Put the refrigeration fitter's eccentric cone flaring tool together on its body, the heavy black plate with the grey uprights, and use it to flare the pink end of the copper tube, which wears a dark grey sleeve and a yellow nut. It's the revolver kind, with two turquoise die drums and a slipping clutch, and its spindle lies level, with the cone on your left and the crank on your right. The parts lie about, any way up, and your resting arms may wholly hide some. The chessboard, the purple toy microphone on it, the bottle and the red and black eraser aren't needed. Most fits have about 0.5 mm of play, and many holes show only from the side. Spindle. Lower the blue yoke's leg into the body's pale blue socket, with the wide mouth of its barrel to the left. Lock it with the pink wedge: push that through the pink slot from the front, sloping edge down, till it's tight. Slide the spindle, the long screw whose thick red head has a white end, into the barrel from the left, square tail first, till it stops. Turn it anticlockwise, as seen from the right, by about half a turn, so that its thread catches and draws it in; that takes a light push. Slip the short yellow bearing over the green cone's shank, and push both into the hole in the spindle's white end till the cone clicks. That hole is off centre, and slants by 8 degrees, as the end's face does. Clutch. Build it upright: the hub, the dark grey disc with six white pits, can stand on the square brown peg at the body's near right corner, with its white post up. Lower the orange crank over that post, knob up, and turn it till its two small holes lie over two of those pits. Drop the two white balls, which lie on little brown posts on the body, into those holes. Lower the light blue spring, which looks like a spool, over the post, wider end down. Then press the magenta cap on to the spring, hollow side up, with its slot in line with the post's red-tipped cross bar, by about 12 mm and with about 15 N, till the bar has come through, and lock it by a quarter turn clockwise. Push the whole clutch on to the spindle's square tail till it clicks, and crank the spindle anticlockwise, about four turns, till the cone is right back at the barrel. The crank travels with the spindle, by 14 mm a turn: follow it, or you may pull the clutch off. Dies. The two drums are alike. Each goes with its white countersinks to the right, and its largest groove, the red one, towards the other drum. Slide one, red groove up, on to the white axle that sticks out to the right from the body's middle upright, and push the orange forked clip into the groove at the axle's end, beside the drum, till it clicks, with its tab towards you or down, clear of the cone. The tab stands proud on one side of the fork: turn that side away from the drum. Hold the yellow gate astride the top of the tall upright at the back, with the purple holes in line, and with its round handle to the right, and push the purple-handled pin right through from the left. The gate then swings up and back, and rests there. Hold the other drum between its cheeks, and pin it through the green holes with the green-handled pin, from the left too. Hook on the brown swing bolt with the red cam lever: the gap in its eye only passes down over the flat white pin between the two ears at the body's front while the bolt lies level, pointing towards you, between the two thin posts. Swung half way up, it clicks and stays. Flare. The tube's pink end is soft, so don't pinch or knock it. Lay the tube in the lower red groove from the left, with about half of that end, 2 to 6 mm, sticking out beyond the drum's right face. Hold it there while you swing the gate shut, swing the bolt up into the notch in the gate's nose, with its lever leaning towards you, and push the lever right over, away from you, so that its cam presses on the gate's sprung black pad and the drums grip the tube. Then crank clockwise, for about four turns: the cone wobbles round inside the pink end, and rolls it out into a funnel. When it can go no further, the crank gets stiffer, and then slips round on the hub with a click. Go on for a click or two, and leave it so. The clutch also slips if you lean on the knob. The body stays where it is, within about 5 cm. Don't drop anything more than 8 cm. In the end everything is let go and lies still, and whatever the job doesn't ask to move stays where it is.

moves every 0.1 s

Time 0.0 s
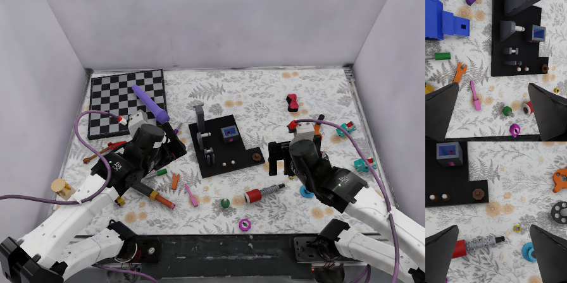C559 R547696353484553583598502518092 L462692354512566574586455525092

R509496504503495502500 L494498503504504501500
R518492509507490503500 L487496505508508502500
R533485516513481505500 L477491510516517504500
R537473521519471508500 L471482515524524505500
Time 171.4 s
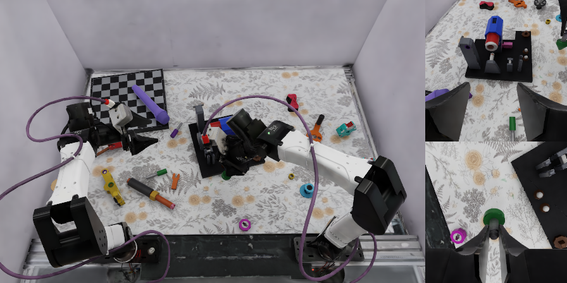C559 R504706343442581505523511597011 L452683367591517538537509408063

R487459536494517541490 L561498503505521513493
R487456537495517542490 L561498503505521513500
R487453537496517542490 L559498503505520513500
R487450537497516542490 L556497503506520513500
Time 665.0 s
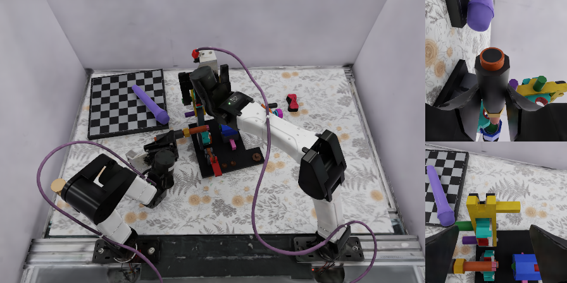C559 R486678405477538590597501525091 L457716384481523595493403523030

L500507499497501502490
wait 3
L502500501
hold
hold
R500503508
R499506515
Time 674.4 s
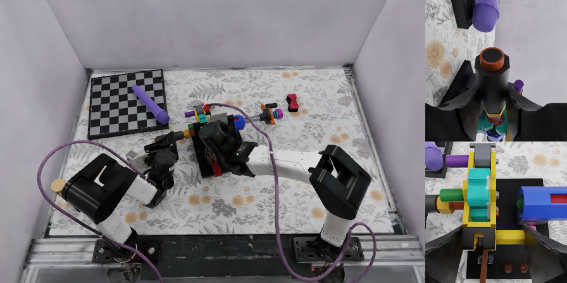C559 R492705380476543587597502525071 L457717384481525595494403524030

R500510499500500500520
R500509499500500499520
R499505500500500500516
R496496502
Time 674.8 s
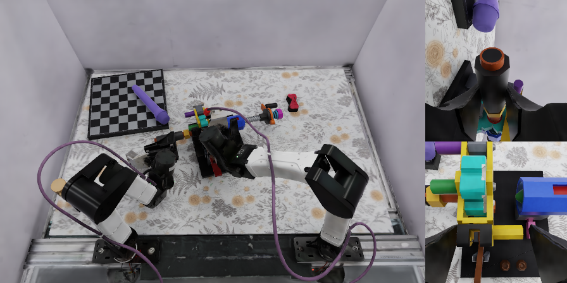C559 R494710379478545586597499525089 L457717384481525595494403524030

R495491502502500503500
R495491502502500503500
R495491502502500503500
R497486492502500503500
R498481482502500503500
R501479469506500504481
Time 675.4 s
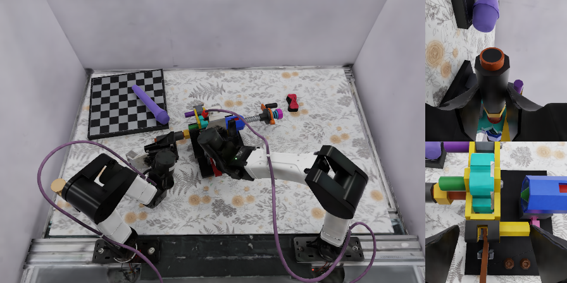C559 R492710377476545586596499527089 L457717384481525595494403524030

R507477461510501504481
R511481458516503506462
R505482460519502508474
R505484476517504508482
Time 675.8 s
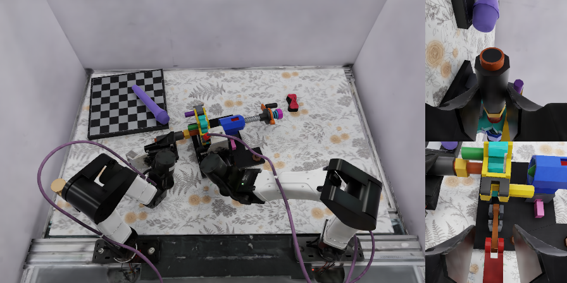C559 R492708362472536589595499530048 L457717384481525595494403524030

R508483485517506507500
R508480489516506508500
R508483489514505507500
R506490490511504505500
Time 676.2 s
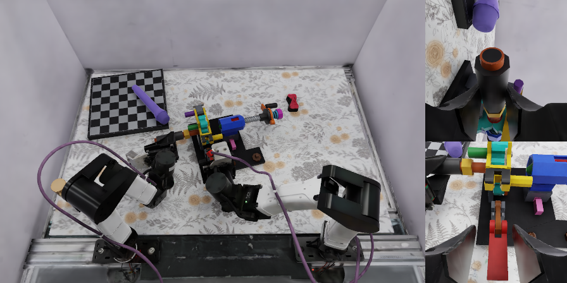C559 R493707356472521594596500529047 L457717384481525595494403524030

R505493496508504504500
R506499500506504503500
R506507501504503500500
R506512501503502498500
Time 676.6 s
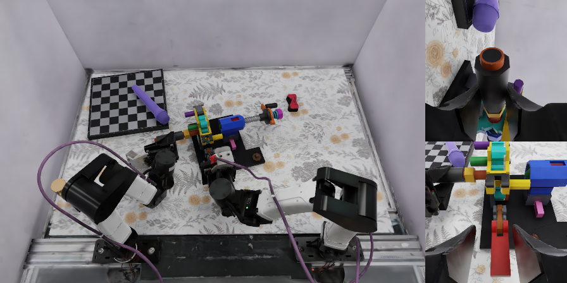C559 R493706355473514595596503527047 L457717384481525595494403524030

R505512501502502497500
R505512501501501497500
R504510500
R505508500
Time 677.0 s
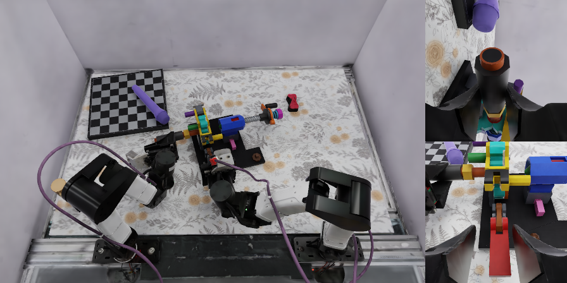C559 R493708355474513596596503526047 L457717384481525595494403524030

R505506500500501497500
R505506500500501497500
R505506500500501497500
R505506500500501497500
R504506500500501497500
